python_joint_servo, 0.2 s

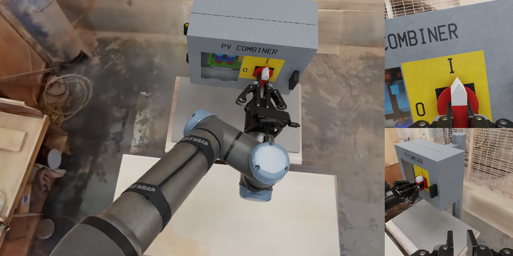R joints -107 -75 -130 -19 136 -35, 448 -401 1265, 68 55 -48, 63 -78 -1, 20. L joints -121 -118 -99 -144 -115 188, 640 -70 1119, 100 -9 -1, -9 -98 -15, 17. Camera 247 80 1769, 35 5 -94, 5 -100 -3
right.servo_j([-1.863, -1.315, -2.266, -0.334, 2.382, -0.613])
right.gripper.move(0.020)
left.servo_j([-2.108, -2.055, -1.724, -2.510, -2.012, 3.285])
left.gripper.move(0.017)

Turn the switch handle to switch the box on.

left.servo_j([-2.109, -2.053, -1.723, -2.513, -2.011, 3.245])
left.gripper.move(0.000)
